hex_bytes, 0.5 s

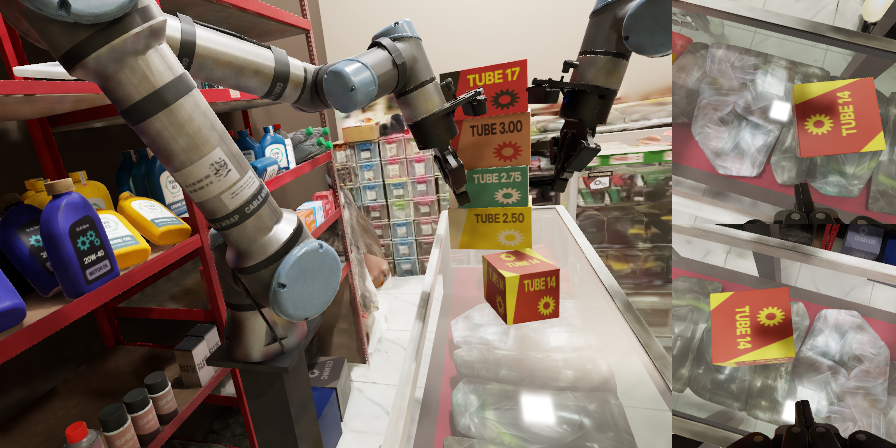R 380 197 719, -31 95 1, 5 0 100, 0. L 209 198 729, 31 95 -1, -4 0 -100, 0. Camera 405, -4 28 96, 99 15 0

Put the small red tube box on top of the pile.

7DE6F49C9823810797FFF76395B99C81B81C79EFF3
